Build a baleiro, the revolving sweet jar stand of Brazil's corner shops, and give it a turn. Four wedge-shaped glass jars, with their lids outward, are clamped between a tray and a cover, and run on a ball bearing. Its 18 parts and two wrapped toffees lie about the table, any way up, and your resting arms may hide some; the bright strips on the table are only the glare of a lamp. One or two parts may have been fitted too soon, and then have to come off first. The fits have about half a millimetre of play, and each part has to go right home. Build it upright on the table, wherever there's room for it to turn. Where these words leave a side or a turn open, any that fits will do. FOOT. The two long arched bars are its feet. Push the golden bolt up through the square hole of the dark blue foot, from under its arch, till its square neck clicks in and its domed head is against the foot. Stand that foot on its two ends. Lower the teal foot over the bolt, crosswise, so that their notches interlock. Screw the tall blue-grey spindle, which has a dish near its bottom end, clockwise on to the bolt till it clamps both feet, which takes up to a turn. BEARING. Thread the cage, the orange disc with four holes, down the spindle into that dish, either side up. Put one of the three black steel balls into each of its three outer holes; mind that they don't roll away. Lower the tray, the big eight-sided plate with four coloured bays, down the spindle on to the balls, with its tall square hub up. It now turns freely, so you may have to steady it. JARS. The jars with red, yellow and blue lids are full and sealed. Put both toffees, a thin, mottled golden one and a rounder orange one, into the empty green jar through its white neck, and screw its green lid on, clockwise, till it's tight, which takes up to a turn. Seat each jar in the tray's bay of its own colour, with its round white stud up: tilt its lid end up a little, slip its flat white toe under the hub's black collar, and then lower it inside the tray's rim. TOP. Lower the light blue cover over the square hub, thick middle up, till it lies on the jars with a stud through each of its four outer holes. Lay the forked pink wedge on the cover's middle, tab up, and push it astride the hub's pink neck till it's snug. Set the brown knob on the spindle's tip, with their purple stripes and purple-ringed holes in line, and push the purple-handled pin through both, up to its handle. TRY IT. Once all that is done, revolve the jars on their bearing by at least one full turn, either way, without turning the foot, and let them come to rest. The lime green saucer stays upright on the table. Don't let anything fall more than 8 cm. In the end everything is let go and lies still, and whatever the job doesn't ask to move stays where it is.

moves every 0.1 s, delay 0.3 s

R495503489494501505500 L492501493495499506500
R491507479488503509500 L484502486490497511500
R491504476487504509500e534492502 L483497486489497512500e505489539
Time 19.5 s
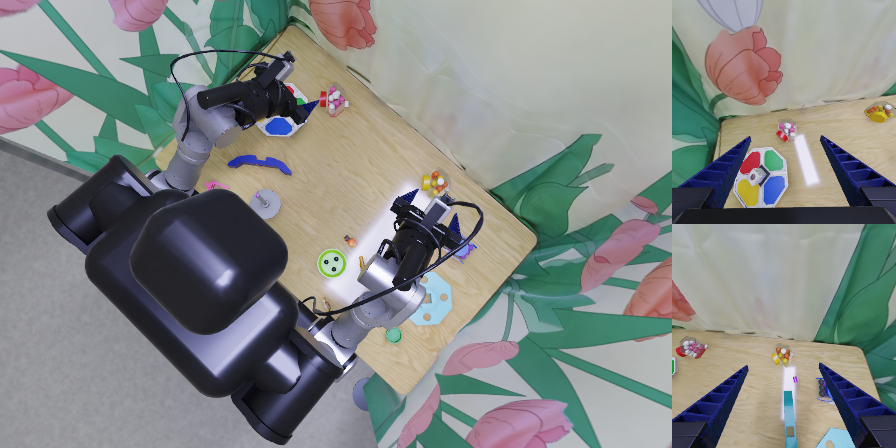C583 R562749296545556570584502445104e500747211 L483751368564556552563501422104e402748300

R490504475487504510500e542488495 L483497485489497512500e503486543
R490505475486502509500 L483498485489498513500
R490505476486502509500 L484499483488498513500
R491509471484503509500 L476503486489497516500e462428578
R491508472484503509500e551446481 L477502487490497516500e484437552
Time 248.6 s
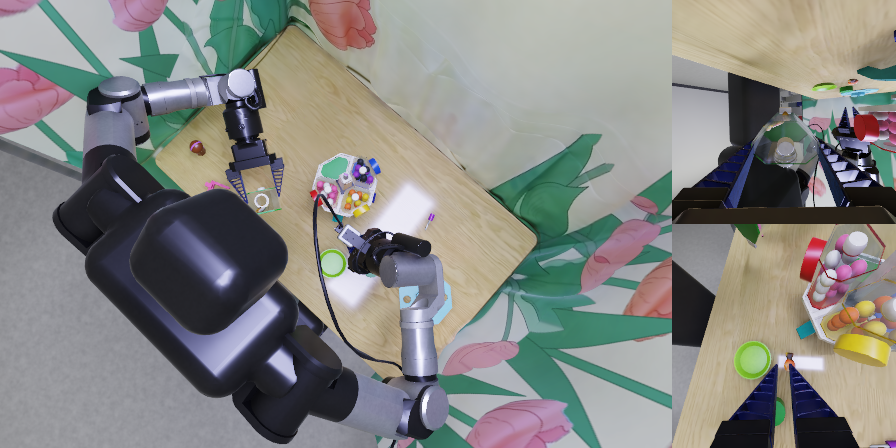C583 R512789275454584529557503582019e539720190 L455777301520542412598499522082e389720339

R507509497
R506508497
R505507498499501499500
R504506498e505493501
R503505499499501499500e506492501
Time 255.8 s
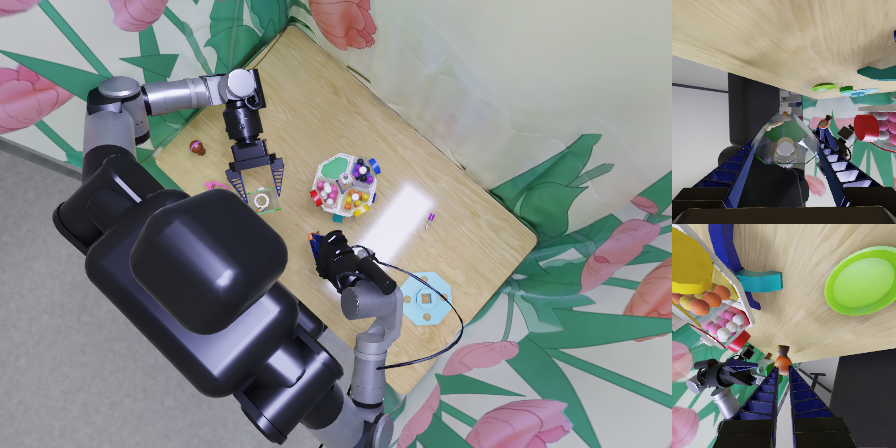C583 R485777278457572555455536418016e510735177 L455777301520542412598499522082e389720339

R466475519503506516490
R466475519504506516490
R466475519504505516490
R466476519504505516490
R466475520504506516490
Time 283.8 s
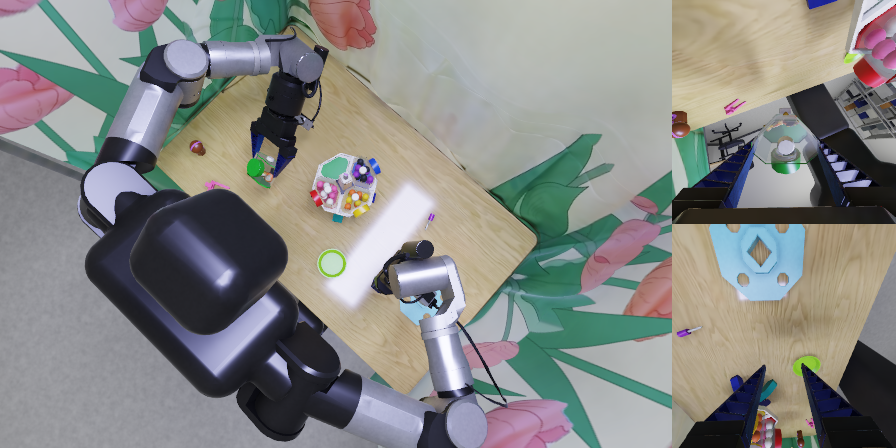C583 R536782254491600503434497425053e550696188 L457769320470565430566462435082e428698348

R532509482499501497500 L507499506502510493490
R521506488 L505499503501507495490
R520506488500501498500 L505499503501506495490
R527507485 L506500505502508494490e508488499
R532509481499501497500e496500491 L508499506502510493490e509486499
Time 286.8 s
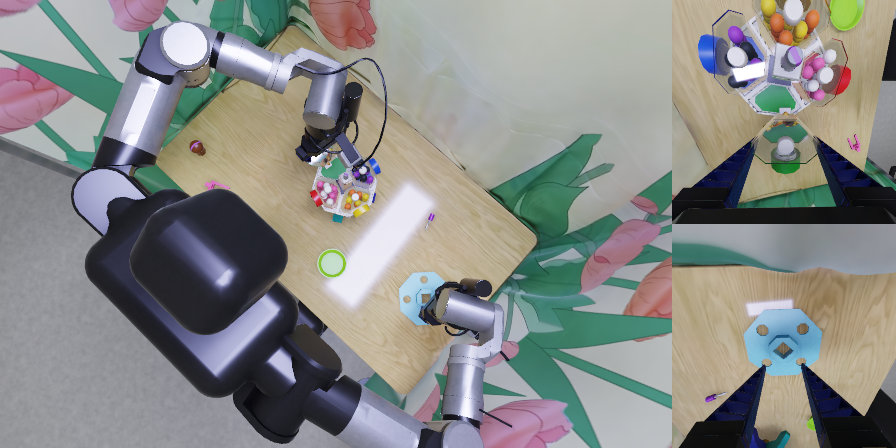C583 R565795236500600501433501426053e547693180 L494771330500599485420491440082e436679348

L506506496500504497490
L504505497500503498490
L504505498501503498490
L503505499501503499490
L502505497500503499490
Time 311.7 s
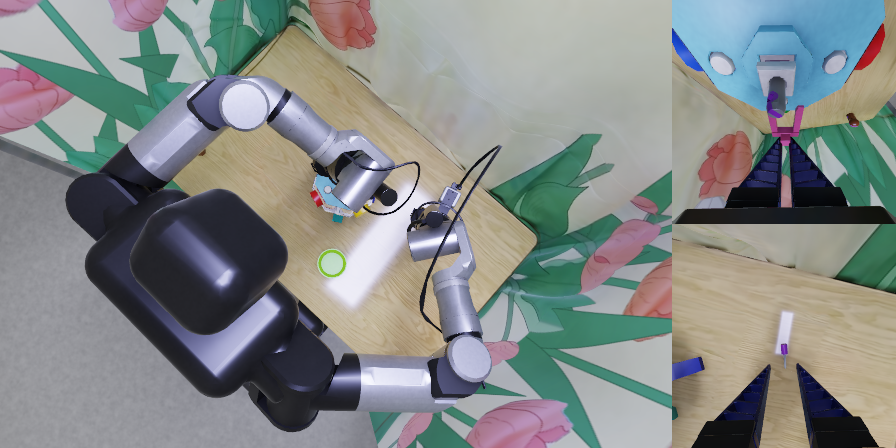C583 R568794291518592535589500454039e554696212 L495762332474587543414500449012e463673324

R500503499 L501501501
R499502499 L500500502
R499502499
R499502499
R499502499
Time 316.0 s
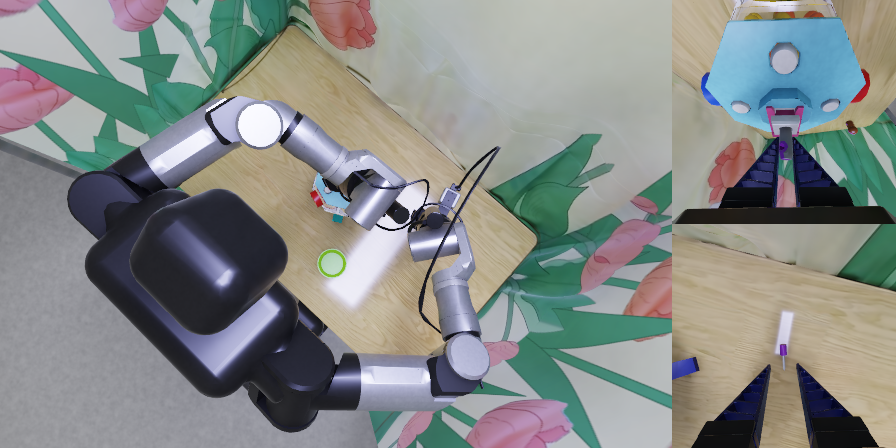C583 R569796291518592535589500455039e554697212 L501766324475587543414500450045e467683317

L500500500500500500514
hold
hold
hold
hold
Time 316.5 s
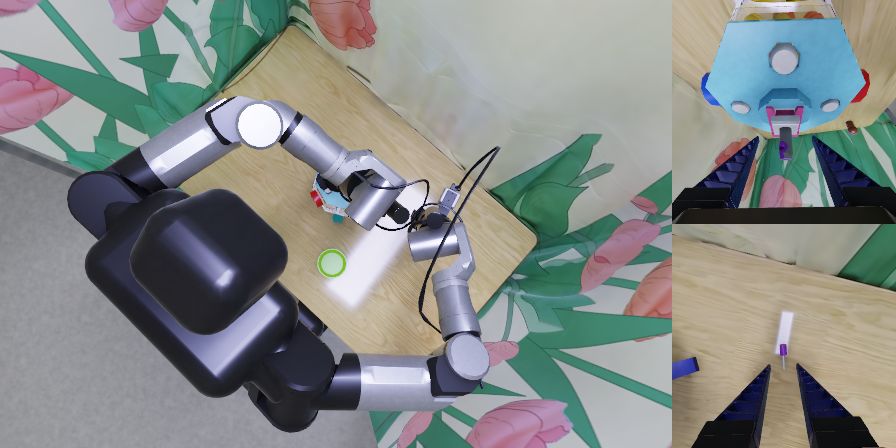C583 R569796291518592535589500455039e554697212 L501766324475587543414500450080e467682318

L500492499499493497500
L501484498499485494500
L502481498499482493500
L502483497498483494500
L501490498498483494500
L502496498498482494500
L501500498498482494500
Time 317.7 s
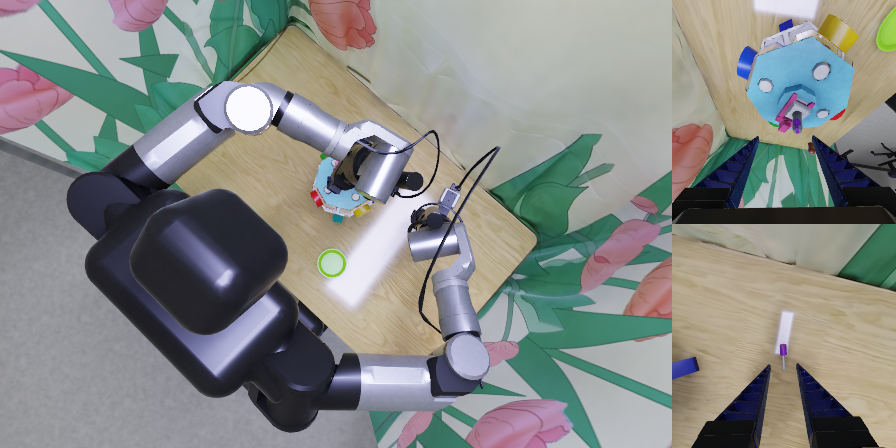C583 R569796291518592535589500455039e554697212 L502759320475594523455510411080e464677322

L501501496497483494500
L501500497498483494500
L500501496498483494500
L500501496498483494500
L500501497498483494500
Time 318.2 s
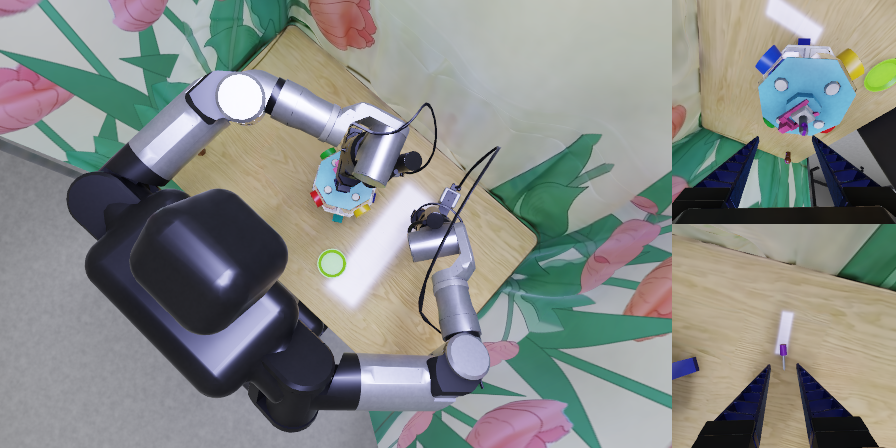C583 R569796291518592534589500455039e554697212 L504759320481597513490511401080e460675327

L501500496497483494500
L501500496497483494500
L501501496498483494500
L500504496498483494500
L500507496498483494500
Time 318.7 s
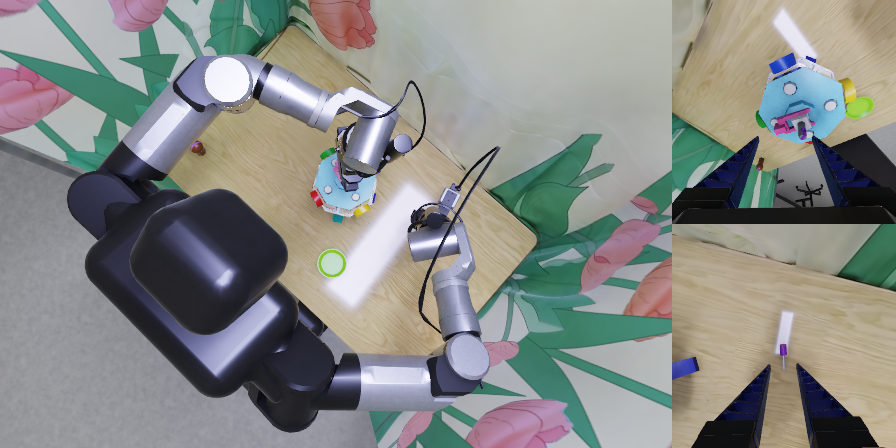C583 R569796291518592534589500455039e554697212 L505759318489599505520507402080e456674333

L499509497499488496500
L499508498499494498500
L499508499499496498500
L498508500500496498500
L498508499500496499500
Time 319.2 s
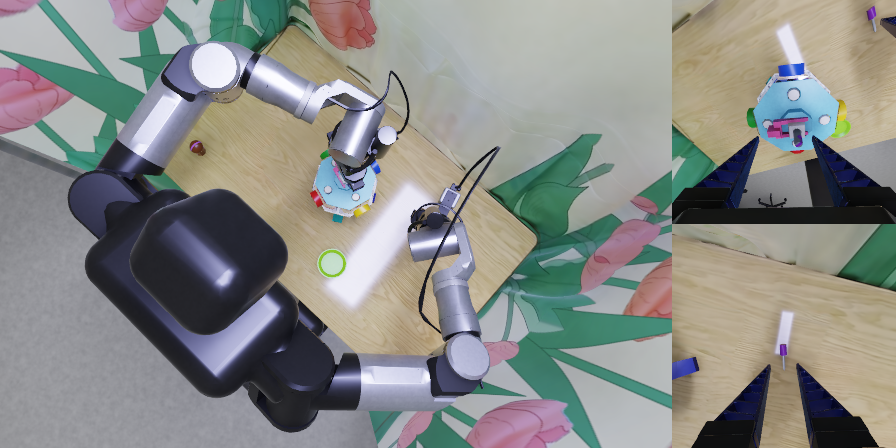C583 R569796291518592534589500455039e554697212 L506762317497600501544502410080e451675337

L498508499499495499500
L499506500499497499500
L498503501
hold
hold
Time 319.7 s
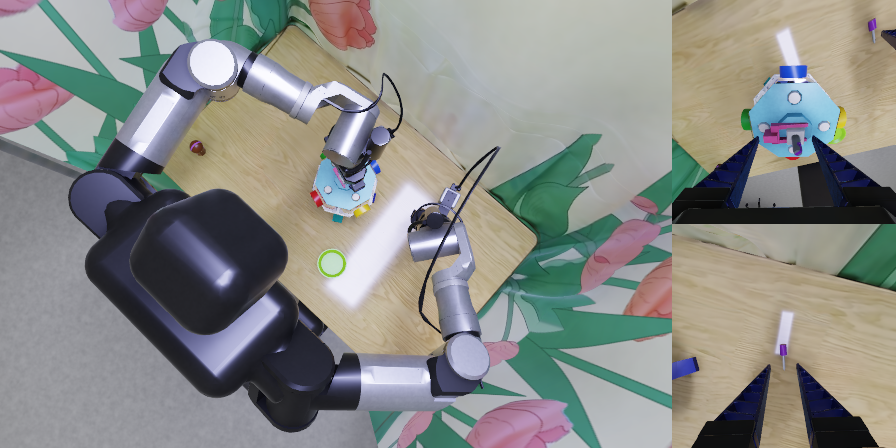C583 R569796291518592534589500455039e554697212 L506765316500600500550500414080e450676339

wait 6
L500500500500500500460
L500500500500500500460
L500500500500500500460
L499500500501500501460
L499500500500500501460
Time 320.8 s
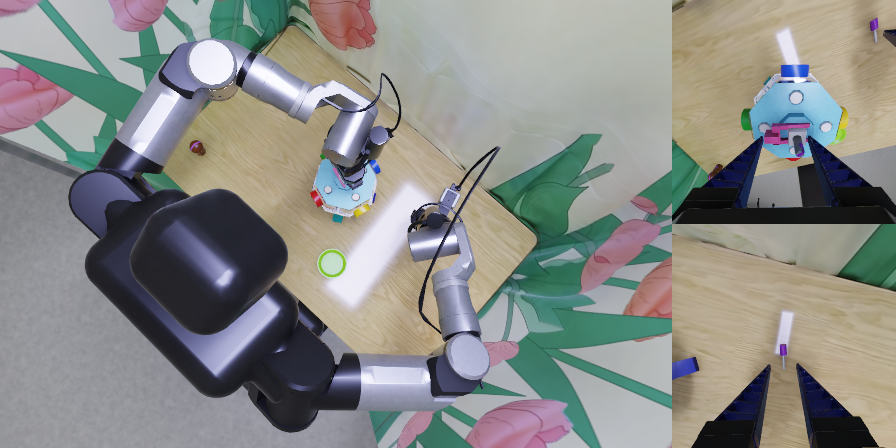C583 R569796291518592534589500455039e554697212 L506765316500600500550499414056e449676339

L499500501500500500460
hold
hold
hold
hold
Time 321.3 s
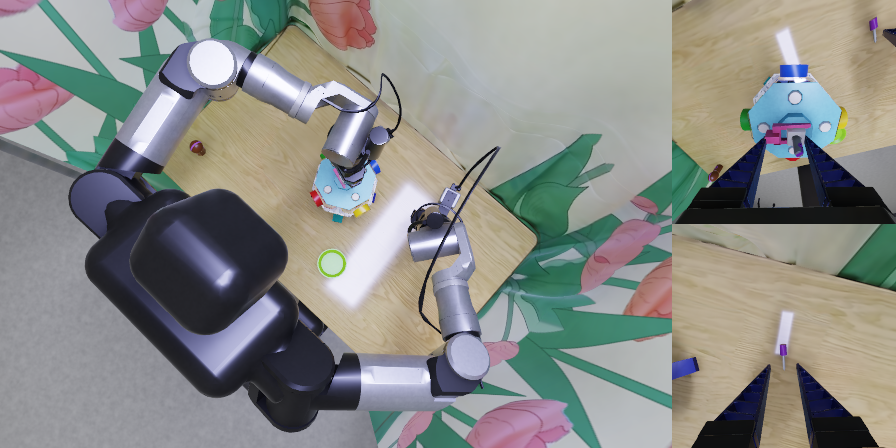C583 R569796291518592534589500455039e554697212 L506765316500600500550499413056e449676339

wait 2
L500500500500500500516
L500500500500500500516
L500500500500500500514
L502500498
L502500498
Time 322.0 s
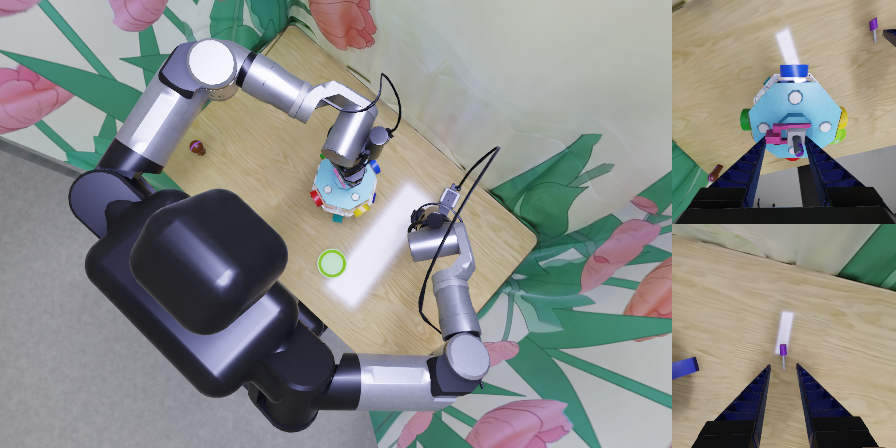C583 R569796291518592534589500455039e554697212 L505765317500600500550500414069e449676339

L501500499
hold
L501480499
L501460499
L489468504500502503500
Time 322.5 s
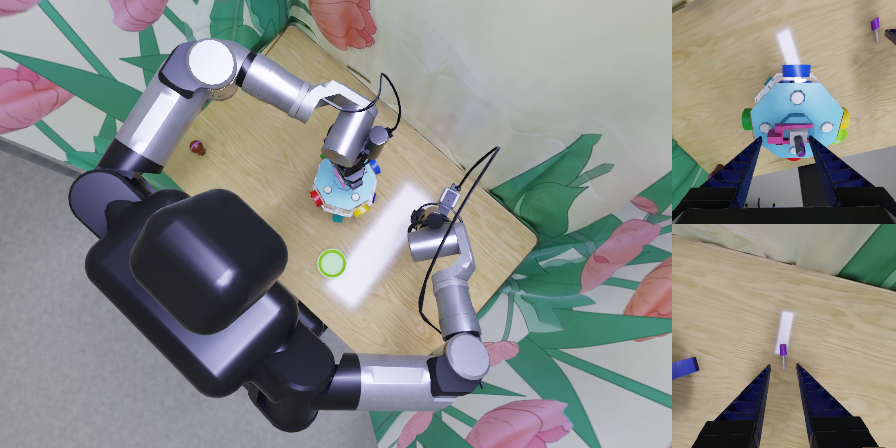C583 R569796291518592534589500455039e554697212 L505764317500600500550500414071e448674339

L472489508499504507500
L472499508498504506500
L473505508498504506500e488508510
L469511508498504507500e488512510
L467514508498504508500
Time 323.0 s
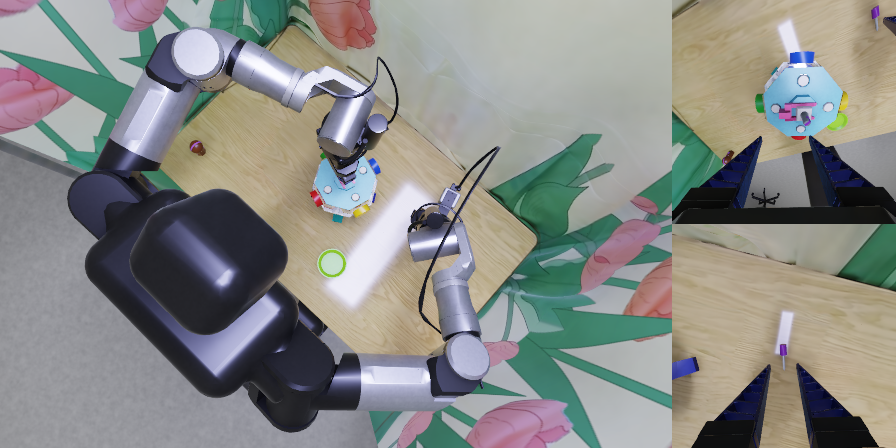C583 R569796291518592534589500455039e554697212 L498755319494600498547502412071e445671341

L477509506498503505500
L476509507498503505500
L470511508498504507500
L465514509498505509500
L476509506499503506500
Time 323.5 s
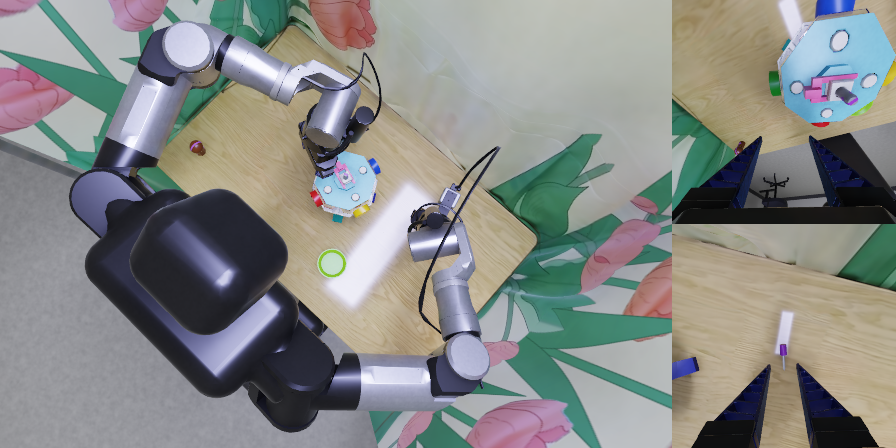C583 R569796291518592534589500455039e554697212 L484760323483598496541503409071e439675345

L476509506499503506500
L470511508498504507500
L464514510498504508500
L476509507498503505500
L476509507498504506500
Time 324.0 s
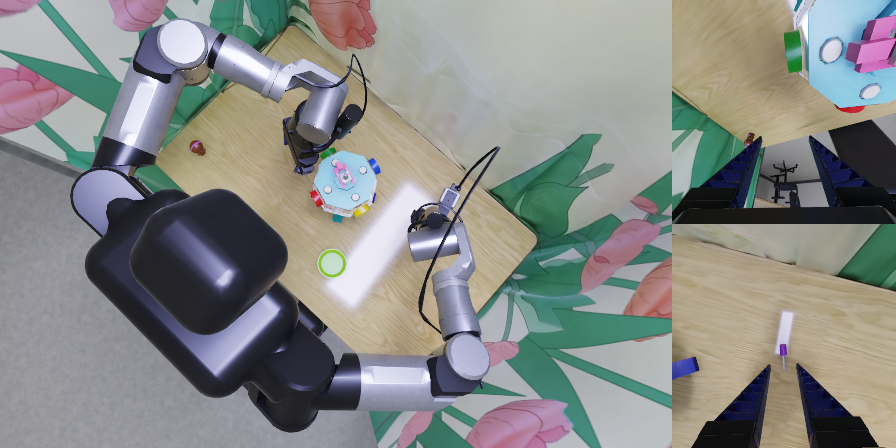C583 R569796291518592534589500455039e554697212 L469766327471595494534505406071e435677348

L471511509498504507500
L465513510498504508500
L476508507499503505500
L476509506499503506500
L470511508498505507500
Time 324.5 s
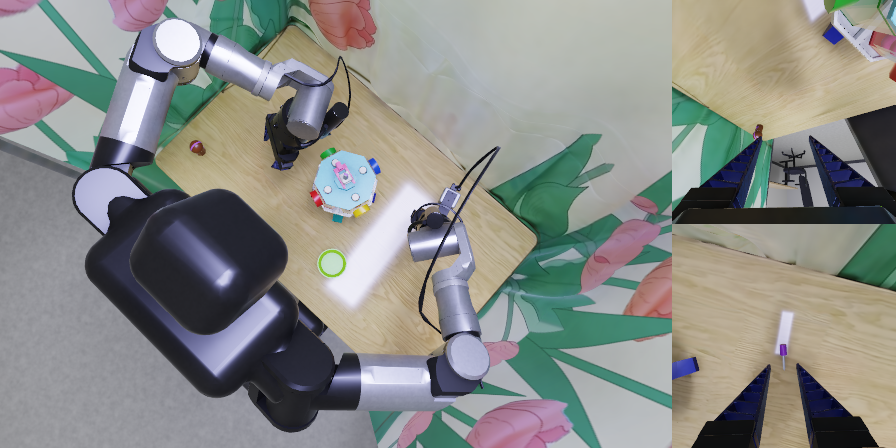C583 R569796291518592534589500455039e554697212 L454772331459591493526505404071e430681350

L464513510498505508500
L476508507499503506500
L476509506498503506500
L471511509498504507500
L464513511498504508500
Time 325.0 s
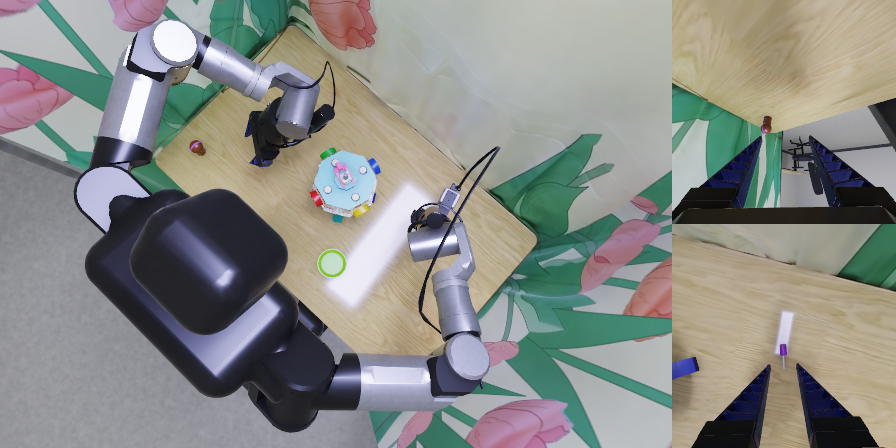C583 R569796291518592534589500455039e554697212 L442776334450586494519505402071e426684351

L476509507499503505500
L476509507499502506500
L472511509498504507500
L467512510498504508500
L476508507499503506500
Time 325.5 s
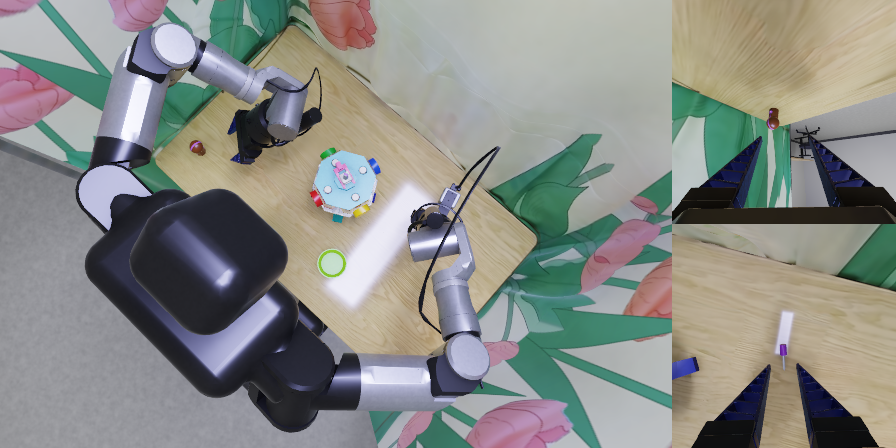C583 R569796291518592534589500455039e554697212 L427782339440580495511503401071e423688352

L480508505500502504500
L482508505499502503500
L483508504499501503500
L487507504500501502500e492510500
L489506503500501502500e492510500
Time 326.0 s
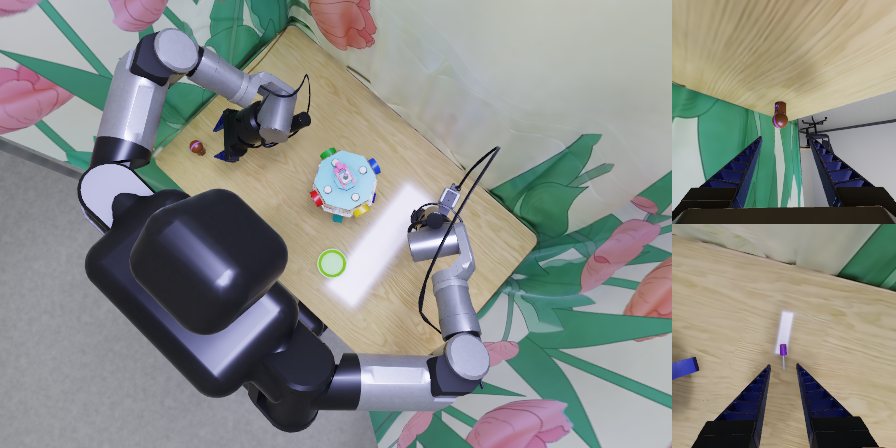C583 R569796291518592534589500455039e554697212 L416786341433574497506501400071e420692352

L492504501
L494503502500500501500
L494503502
L494503502499501501500
L494503502
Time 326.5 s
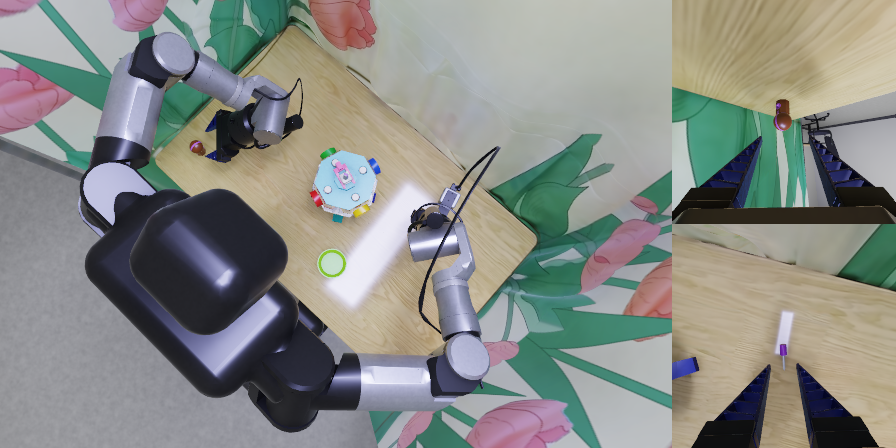C583 R569796291518592534589500455039e554697212 L411789342431572497505501400071e418695352

L494503502500500502500
L496501502
L499500501
hold
hold
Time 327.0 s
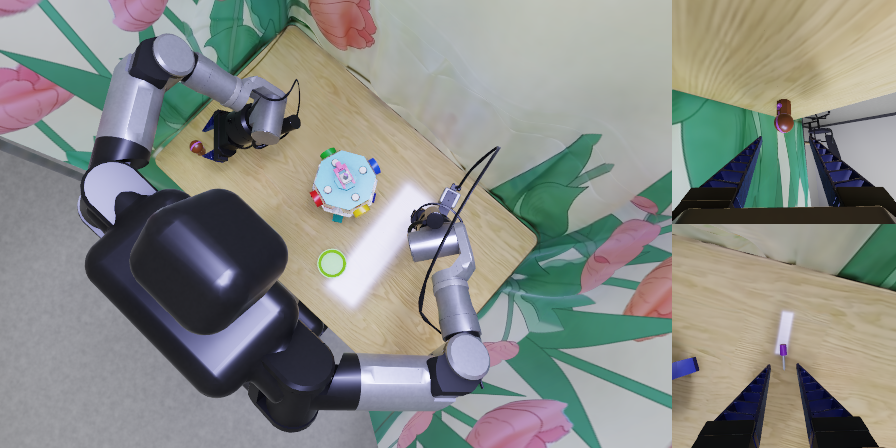C583 R569796291518592534589500455039e554697212 L409790343430571497504500400071e417696352

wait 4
L491507501500499500492
L484512501500498499492
L484511500500498500494
L489509499
L491509499e489510499
L491508500500499500500e487510499
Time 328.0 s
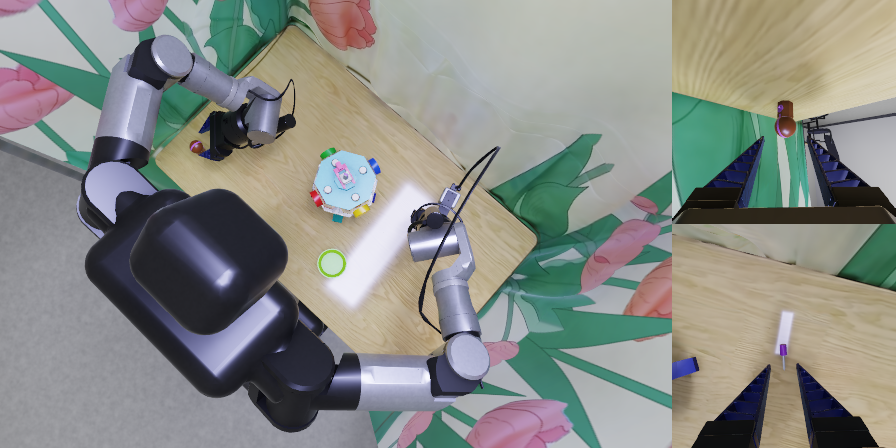C583 R569796291518592534589500455039e554697212 L404794343430571496506500400063e414698351

L494506499
L496505500
L496505500
L495505500
L495505501
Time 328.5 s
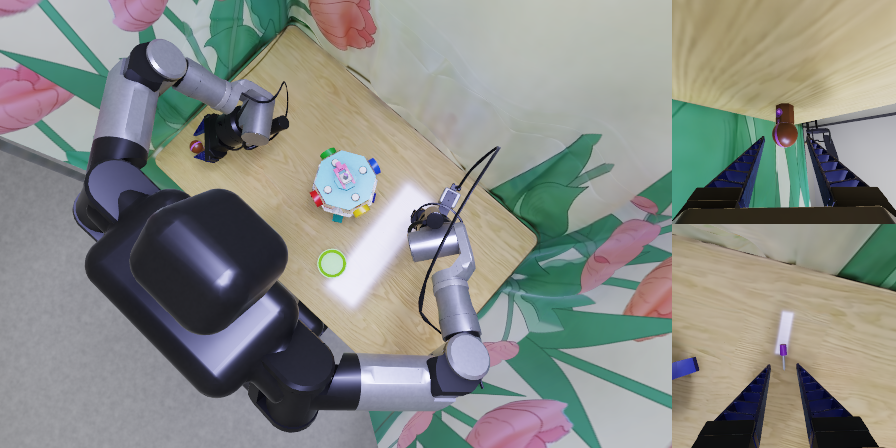C583 R569796291518592534589500455039e554697212 L401797343429571495507500400063e411701351

L495505500
L496504500
L498502500
hold
hold
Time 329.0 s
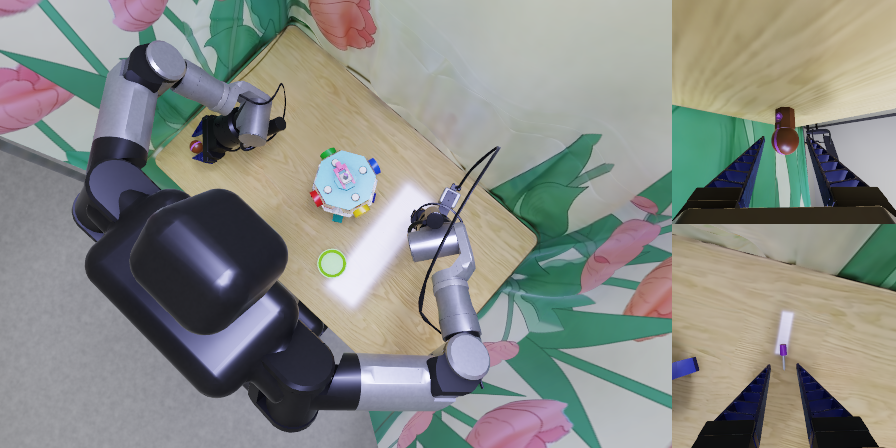C583 R569796291518592534589500455039e554697212 L399799343430571495507500400063e410702351

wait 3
L500500500500500500460
L500500500500500500460
L500500500500500500460
L500500500500500500463
L500500500500500500463
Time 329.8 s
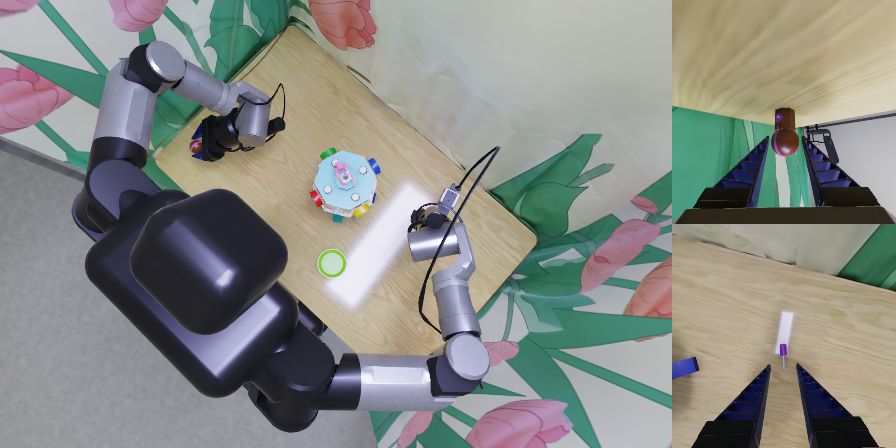C583 R569796291518592534589500455039e554697212 L399799343430571495507500400037e410702351

L500500500500500500463
L500484500
L501468500
L516464496500493499490
L529468491500487499490
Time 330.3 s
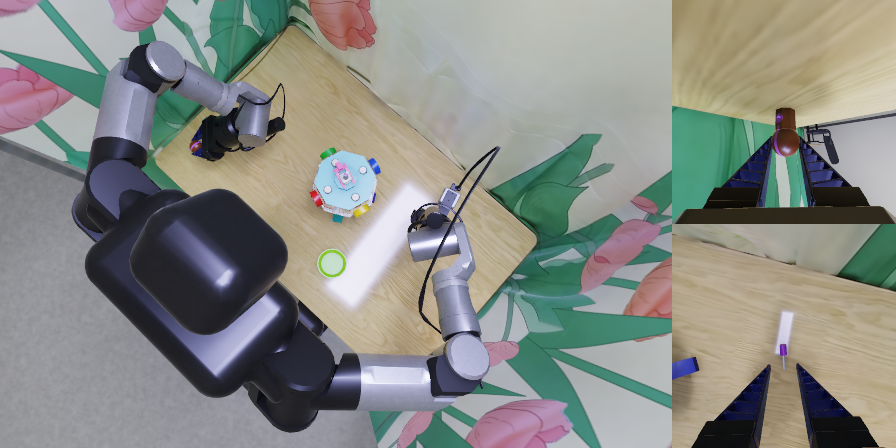C583 R569796291518592534589500455039e554697212 L398795343429571495507500400038e410699351

L535476492501485499490
L535483493501485499490
L527489494500488499490
L527489494500488500490
L530486492500485500490e519492499
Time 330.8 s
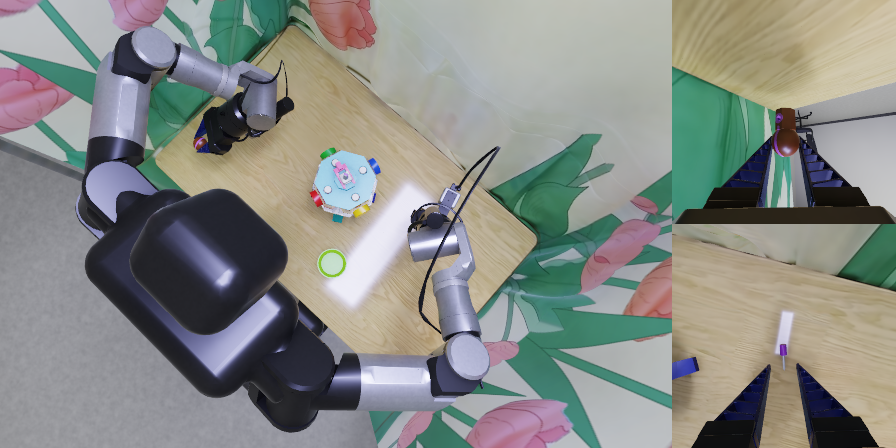C583 R569796291518592534589500455039e554697212 L410783339432571481528500404038e411693353

L528488494500488499490e518489499
L526489497501488500490
L530487492501486501490
L526488494501488500490
L527488493500488499490
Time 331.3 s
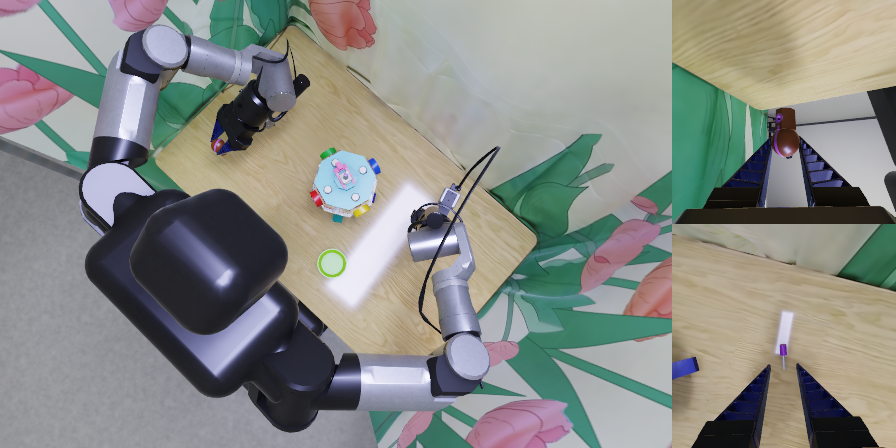C583 R569796291518592534589500455039e554697212 L423777335438571465549500413038e418691352

L531486492500485500490e514492498
L528488494500488499490e514490498
L526489496501488500490
L529487492500486500490
L526488493500488499490
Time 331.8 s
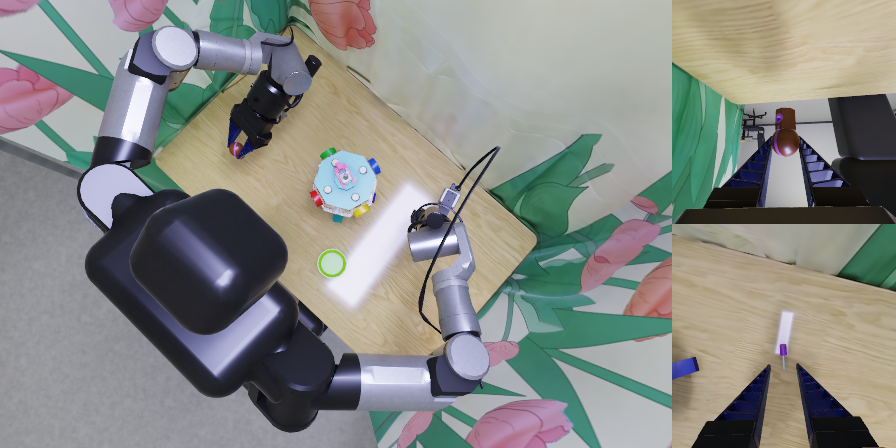C583 R569796291518592534589500455039e554697212 L438771331449571452568500427038e424689351

L527488493500488500490
L531486491500485500490
L527488493500488499490
L526488494500488499490e506490499
L531486492500485499490e506489499
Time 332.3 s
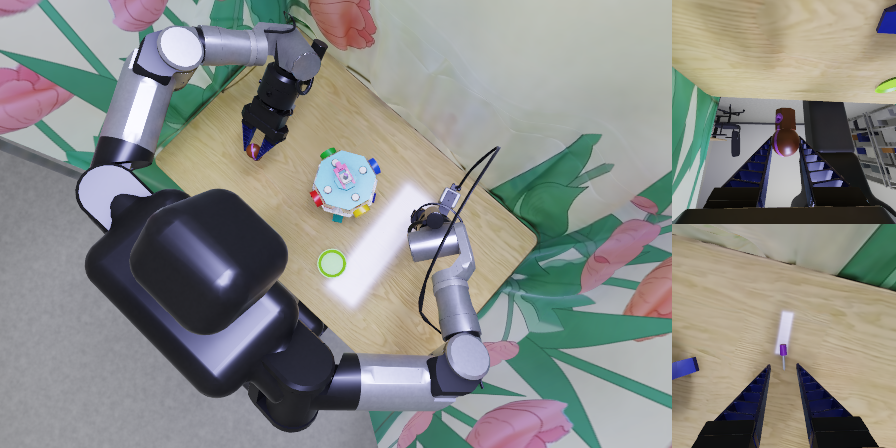C583 R569796291518592534589500455039e554697212 L451765327461571441584501447038e427687351

L524489495501489500490
L523489494500489500490
L531486491500485500490
L525488493500488499490
L524488493499489499490
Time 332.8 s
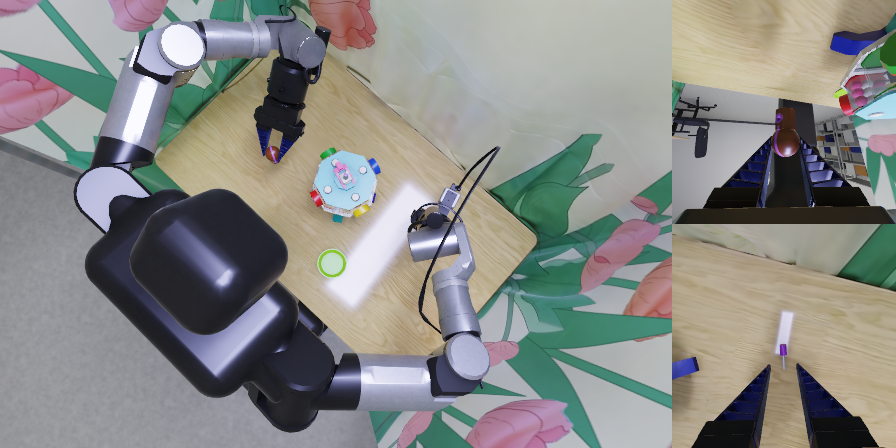C583 R569796291518592534589500455039e554697212 L464760324476571434594501467038e428684350

L529485490499486499490
L525487492500489499490
L524487492500489499490
L530485490500485499490
L523487492500489499490
